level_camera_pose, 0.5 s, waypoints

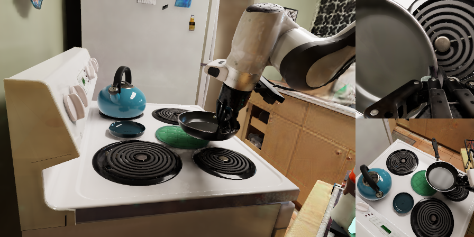R 154 240 621, -4 95 31, 19 31 -93, 5. Camera 330, 4 32 95, 99 -12 0
R538560405496595531519531407005

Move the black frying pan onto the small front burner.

R547562389494595531518531407000
